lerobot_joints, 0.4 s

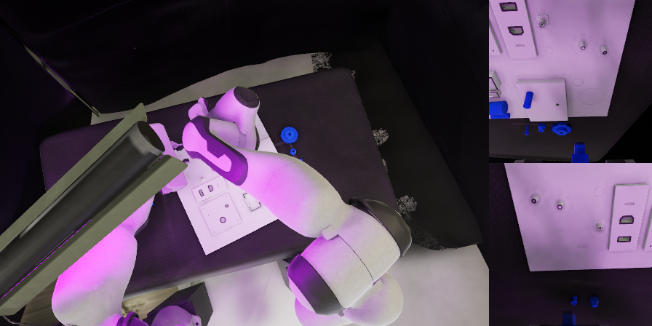R joints 14 7 5 -131 46 135 114, 493 -24 224, -4 53 -85, -100 -8 0, 11. L joints 3 3 -20 -136 -66 135 -15, 483 32 235, 7 -70 -71, 100 9 0, 34. Camera 194 -61 1257, 20 -7 -98, -32 -95 0
{"right_j1.pos": 13.5, "right_j2.pos": 6.5, "right_j3.pos": 4.5, "right_j4.pos": -130.6, "right_j5.pos": 45.9, "right_j6.pos": 135.0, "right_j7.pos": 114.5, "right_grip.pos": 14, "left_j1.pos": 3.4, "left_j2.pos": 2.6, "left_j3.pos": -19.7, "left_j4.pos": -136.2, "left_j5.pos": -66.2, "left_j6.pos": 135.3, "left_j7.pos": -14.9, "left_grip.pos": 44}

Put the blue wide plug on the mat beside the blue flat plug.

{"right_j1.pos": 13.5, "right_j2.pos": 6.8, "right_j3.pos": 4.5, "right_j4.pos": -130.3, "right_j5.pos": 45.9, "right_j6.pos": 134.9, "right_j7.pos": 114.3, "right_grip.pos": 0, "left_j1.pos": 2.2, "left_j2.pos": 6.7, "left_j3.pos": -20.6, "left_j4.pos": -134.1, "left_j5.pos": -67.5, "left_j6.pos": 137.8, "left_j7.pos": -13.9, "left_grip.pos": 44}
